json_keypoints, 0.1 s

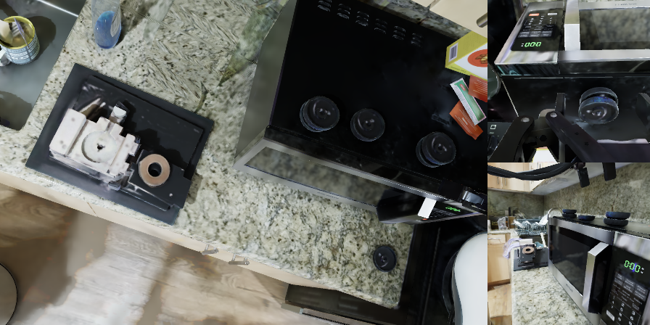R 538 -325 385, 36 -14 -92, 33 94 -2, 72. Camera 452 208 1006, 21 -25 -95, -5 -97 24
{"arm": {"points": [494.8, -308.3, 495.6, 522.6, -368.7, 385.6, 553.1, -282.1, 384.1]}}

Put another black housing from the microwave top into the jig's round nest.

{"arm": {"points": [558.1, -319.0, 481.5, 591.0, -377.7, 372.1, 618.6, -290.2, 371.9]}}
